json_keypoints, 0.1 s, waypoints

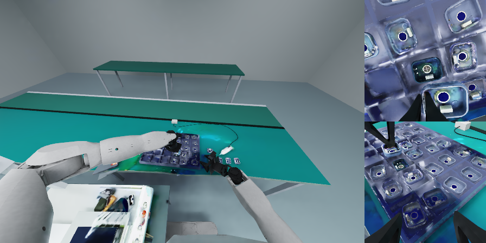R 477 -87 104, 64 66 -40, 71 -70 -2, 56. L 552 112 90, 15 -8 -98, -42 -91 1, 5. Base. Camera 158 59 777, 72 0 -70, 0 -100 0
{"right": {"points": [400.6, -166.1, 151.5, 450.0, -60.4, 104.2, 504.3, -113.8, 102.9]}, "left": {"points": [533.9, 121.7, 208.1, 547.2, 100.9, 90.0, 557.7, 123.6, 89.9]}, "base": [0.0, 0.0, 0.000]}

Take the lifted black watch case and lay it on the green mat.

{"right": {"points": [407.6, -139.4, 147.7, 443.6, -28.7, 99.2, 504.8, -76.6, 97.5]}, "left": {"points": [528.8, 104.7, 208.9, 542.0, 86.7, 90.5, 550.9, 104.6, 90.5]}}
